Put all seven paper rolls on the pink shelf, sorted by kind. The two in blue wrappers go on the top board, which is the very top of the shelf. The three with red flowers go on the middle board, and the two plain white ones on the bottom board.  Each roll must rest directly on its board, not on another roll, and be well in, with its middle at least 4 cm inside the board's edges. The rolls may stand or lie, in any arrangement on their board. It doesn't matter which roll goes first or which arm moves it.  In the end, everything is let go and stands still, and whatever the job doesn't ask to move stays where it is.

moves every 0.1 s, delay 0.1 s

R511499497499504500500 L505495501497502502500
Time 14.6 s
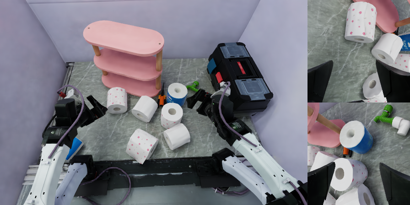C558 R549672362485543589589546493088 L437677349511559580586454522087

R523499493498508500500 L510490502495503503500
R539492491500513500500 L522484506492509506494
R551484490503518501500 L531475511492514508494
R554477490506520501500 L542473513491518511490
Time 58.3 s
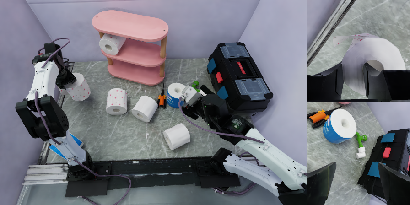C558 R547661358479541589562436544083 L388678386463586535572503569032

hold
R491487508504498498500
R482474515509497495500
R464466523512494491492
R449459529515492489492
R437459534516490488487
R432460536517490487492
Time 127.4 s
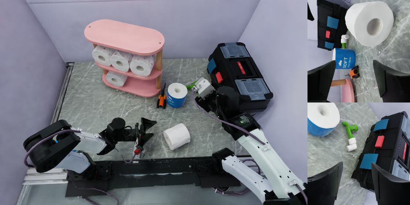C558 R562661364490543590569438538055 L507695328598520507484591461075

L526496479496507500500
L520499484497506501500
L513502492498503501500
L509503497
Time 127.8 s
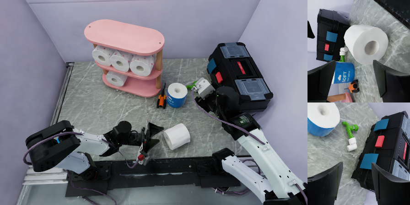C558 R562662364490543589569438538055 L513693320598520498481590461075

L507502501
L507501502
L507501502
L507501502
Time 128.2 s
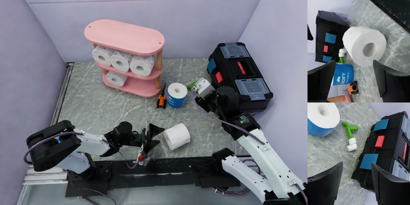C558 R562662364490543590569438538055 L514694319598521497480590461075

L505500502
L503499501
hold
hold
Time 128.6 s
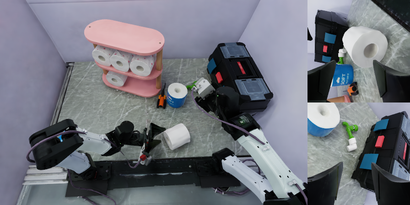C558 R562662364490543590569438538055 L515694320598521497480589460075

hold
hold
hold
L509493505500498497500
L518487511501496495500
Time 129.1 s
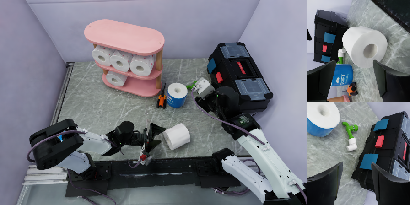C558 R562662364490543590569438538055 L515694320598521497479589460075

L523488511502496495500
L523490511503497495500
L520495508502498496500
L520499508502498497500
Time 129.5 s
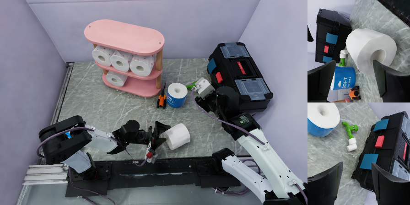C558 R562662364490543590569438538055 L522693323598519499482590459075

L519501507502499497500
L520501506502500497500
L514505505501500499500
L509508503500501501500
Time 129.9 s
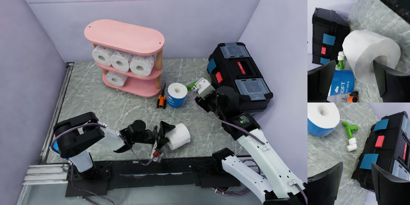C558 R562662364490543590569438538055 L528697324598521499481589459075

L505505502
L504502501
L503500500
L502498500
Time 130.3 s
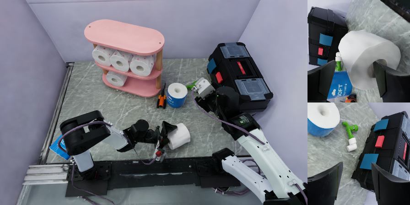C558 R562662364490543590569438538055 L530699325598522499480589458075

L500498500
L499497500
L499497499501500499460
L498497499501500499460
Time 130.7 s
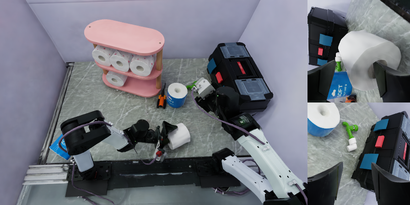C558 R562662364490543590569438538055 L530699325598522499480589458069

L498497499501500499460
L496503497499501501460
L495504496497501505463
L493507494494502510467
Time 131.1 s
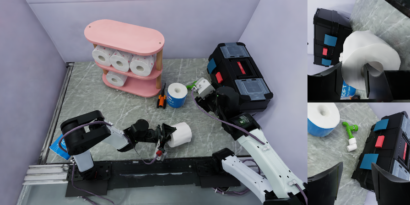C558 R562662364490543590569438538055 L531696326598518500483590460033

L493494494496502509469
L493482494498503505469
L487480498500503502470
L484479502502503499472
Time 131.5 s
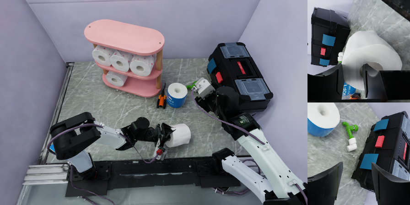C558 R562662364490543590569438538055 L529694325597524499478588457029

L480472506506504494472
L475467509510504490472
L465463506516507486490
L457460502520510482490
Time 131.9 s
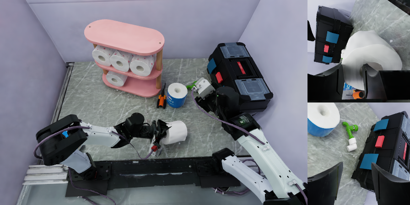C558 R562662364490543590569438538055 L523689328597522499480589458029

L455469499521511482490
L456477497521511483490
L455489510520502488490
L451496526519492492490
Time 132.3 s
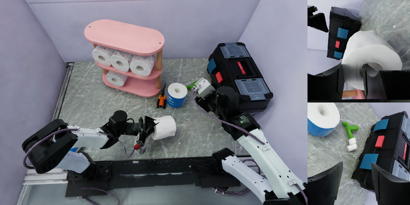C558 R562662364490543590569438538055 L509686331599513499487594468028

L445496541519482496490
L441497548519476500490
L439496548521472504490
L437493548523469507490
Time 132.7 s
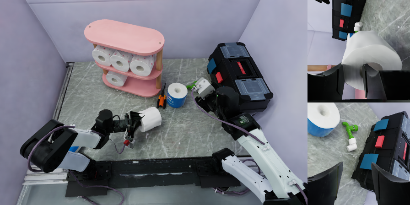C558 R562662364490543590569438538055 L491688345597512521494597475028

L439482551528466509490
L440474555530463511490
L451471549530466512490
L460469543529469512490
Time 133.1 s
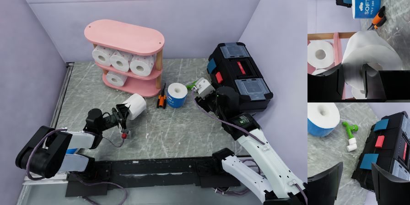C558 R562662364490543590569438538055 L473686362584513553491599491028

L475472535526475511490
L486476532524480509490
L497481525519486507490
L503483519517490505490
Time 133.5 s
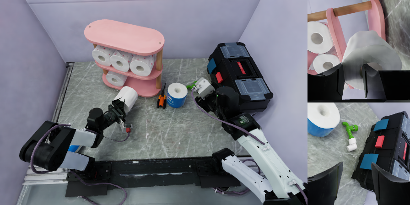C558 R562662364490543590569438538055 L465687372569515571479598500028

L504485511514494503490
L505490506510497502490
L502487504509498501490
L501481504510499500490
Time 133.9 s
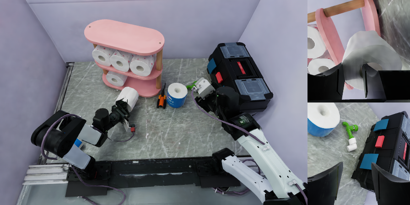C558 R562662364490543590569438538055 L467692374564518574474596499028

L500477505511499499490
L500477505511499499490
L500477504511500499490
L500478504511500499490
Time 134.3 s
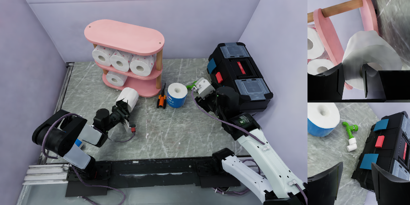C558 R562662364490543590569438538055 L467692374564519575473596499028

L501479504510500499490
L500483503508500499490
L500488502505500499490
L499494501
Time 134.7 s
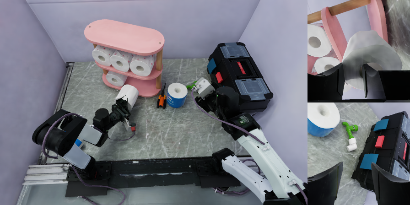C558 R562662364490543590569438538055 L467687375564513576473596507028

hold
hold
hold
hold
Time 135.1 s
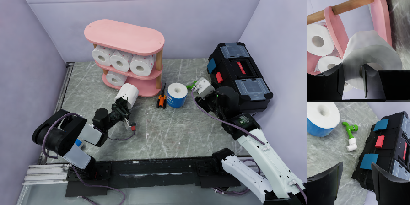C558 R562662364490543590569438538055 L467686375564511576474596509028

L506498512
L512495524500500499490
L515499533
L515509534497500500490
L512518532494500501490
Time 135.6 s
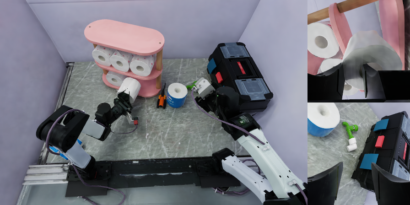C558 R562662364490543590569438538055 L471682383564506576475596513028

L511517531494500501490
L512515532495500501490
L512516532495500501490
L511518532494500502490
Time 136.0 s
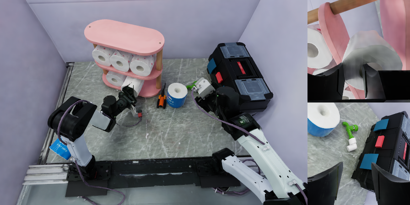C558 R562662364490543590569438538055 L475683394564507576475596512028

L510519532494500502490
L508514529496500501490
L507511527498500500490
L504521518495500501490
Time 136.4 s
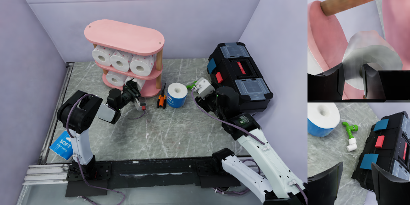C558 R562662364490543590569438538055 L479684404564506577475596513028

L502530511493500502490
L499529504492500502490
L498523501493500502490
L498513500496500501490
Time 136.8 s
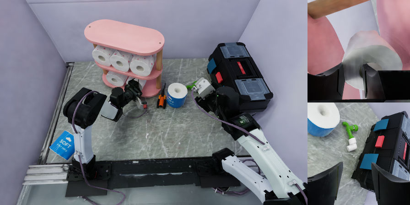C558 R562662364490543590569438538055 L480689408564509577474596510028

L498508500497500500490
L498508500497500500532
L498508500497500500532
L499508500497500500532
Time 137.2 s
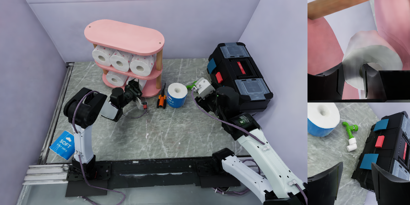C558 R562662364490543590569438538055 L480690408564510576474596510042

L499509500497500500506
L496507495497499500507
L494504489498499500505
L492502483498499500507
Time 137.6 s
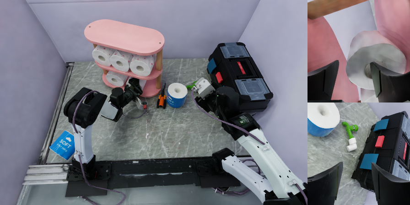C558 R562662364490543590569438538055 L480690408564510576474596510063

L491501478498499500505
L490495475499499499508
L491489474501499499505
L491489472501499499508
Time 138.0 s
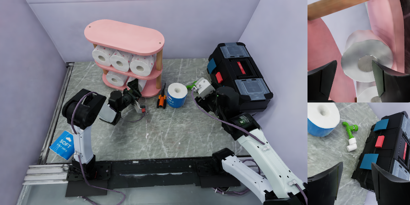C558 R562662364490543590569438538055 L478693402564513576473596507072

L491493470499500499505
L493492474499500499508
L495490479
L498491486
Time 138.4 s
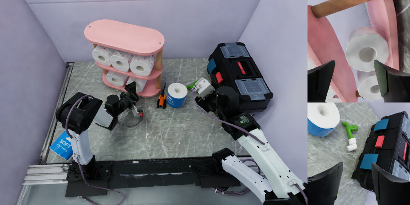C558 R562662364490543590569438538055 L475691396564513576473596507080

L499495490
L499500492
L499501492
L499502492
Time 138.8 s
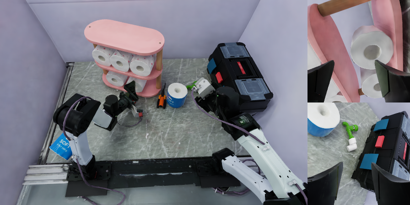C558 R562662364490543590569438538055 L475689395564511576474596508082

L499501492
L500501493
L501499496
L501500498
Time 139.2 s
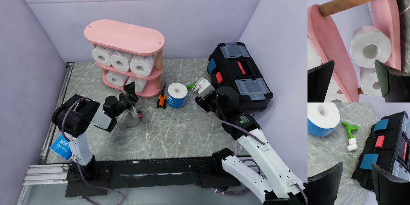C558 R562662364490543590569438538055 L474689393564511576474596507082

L499502499
L499503500
L500503500
L500503500
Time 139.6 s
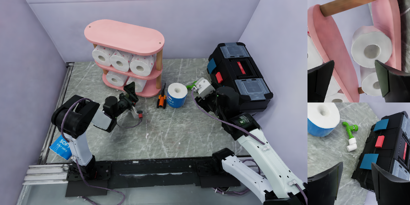C558 R562662364490543590569438538055 L474689393563511576474596507082

L500502500
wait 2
R511509489496504500500 L498521493489498503500
R522519479491508501500 L497542486478495507500
R540519468490514501500 L503543478473495508500
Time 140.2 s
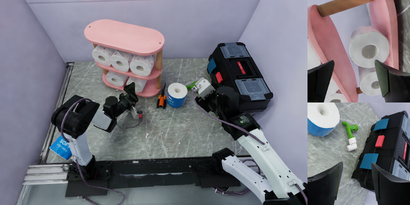C558 R563662363491544589569439538055 L474691392563515576473596503082

R553515460491519500500 L510536474472496508500
R560506455495523499500 L518522470473498507495
R560503452497525498500 L524513469474499507495
R553503453498524498500 L531501475475500506494
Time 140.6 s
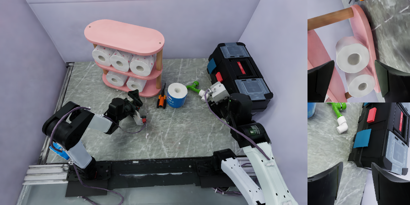C558 R581663353511546588577440522055 L479699383561537571467592480080

R546504456497523497500 L536492481477499505500
R534504462497518497500 L537489489477498506500
R526503467497515497500 L538490492477497507500
R517501475499511498500 L537494495476497509500
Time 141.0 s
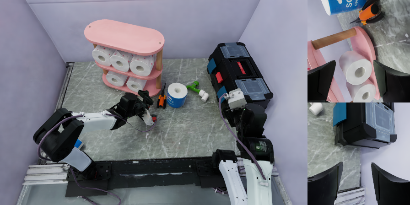C558 R597662341534544583580439499055 L493693377562549561465587465076

R512498482500508498500 L537499497475497510500
R506498490500504498500 L533510496473498512500
R503499494 L529515493472498513500
R501499496 L525515490472498513500
